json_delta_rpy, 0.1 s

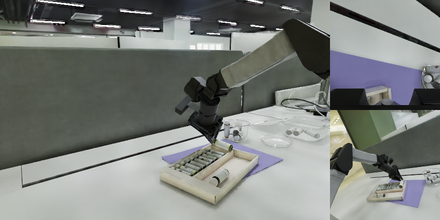R 561 -24 59, 52 -37 -77, 11 -87 49, 18. Camera 56 535 330, 80 -56 -21, -57 -82 -3

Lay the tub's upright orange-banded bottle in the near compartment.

{"arm": {"position": {"x": 0.1, "y": -0.2, "z": -2.1}, "rotation": {"roll": 0.0, "pitch": -0.1, "yaw": 0.1}, "grip": 0.05}}
